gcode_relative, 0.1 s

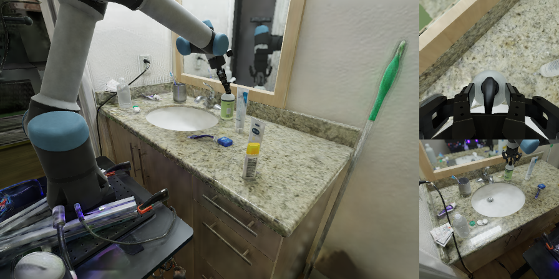R 707 41 157, 27 -32 -91, -76 -65 0, 44. Camera -92 -575 375, 66 60 -45, 68 -73 3

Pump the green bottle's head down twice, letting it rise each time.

G91 G1 X-1.4 Y1.7 Z20.8 A2.5 B2.1 C0.1 S43.8
